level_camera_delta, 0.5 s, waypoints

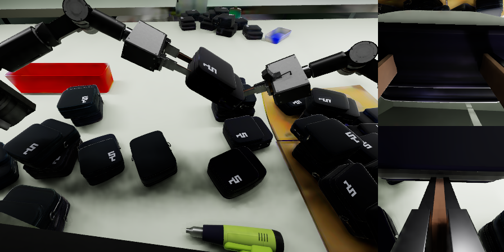R 175 349 467, -86 50 11, 10 -6 99, 0. L -4 258 473, 89 46 -5, 5 0 100, 61. Base. Head 6 47. Camera 612, 0 73 68, 100 0 0

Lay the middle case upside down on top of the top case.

R498498499500500500500 L503502500500500500499 B500500508 E499499
